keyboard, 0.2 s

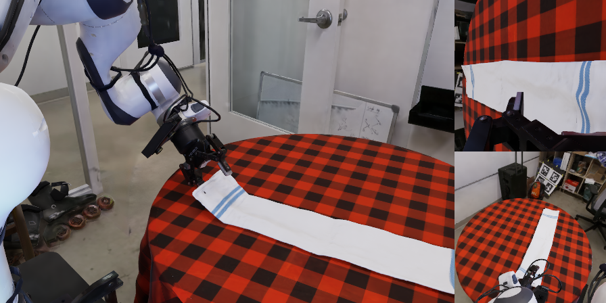R -20 508 820, 54 61 -58, -56 78 30, 88. Camera 581, 0 45 89, 100 0 0

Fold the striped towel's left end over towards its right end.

> a1
